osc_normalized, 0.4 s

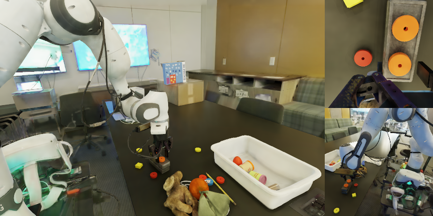R 528 209 71, 0 0 -100, 97 26 0, 54. Camera 262 -432 552, 39 87 -30, 91 -42 -6

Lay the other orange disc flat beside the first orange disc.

[0.001, -0.001, 0.346, 0.000, 0.000, 0.000, -0.27]
